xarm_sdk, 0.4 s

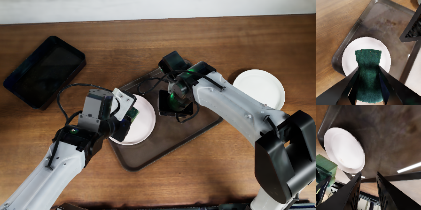R 311 -7 91, -2 29 -96, -5 -96 -29, 32. L 295 125 107, 47 -29 -84, -52 -86 1, 38. Camera 69 26 789, 36 -1 -93, -4 -100 -1
right.set_servo_cartesian([311.3, -6.9, 90.6, -163.4, 2.0, -2.4])
right.set_gripper_position(296)
left.set_servo_cartesian([294.5, 125.0, 106.8, 179.6, -33.2, -31.0])
left.set_gripper_position(350)

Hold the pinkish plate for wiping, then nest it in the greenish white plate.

right.set_servo_cartesian([317.1, 4.8, 85.3, -163.1, 1.0, -2.7])
left.set_servo_cartesian([294.4, 124.9, 106.9, 179.6, -33.2, -31.0])
left.set_gripper_position(315)
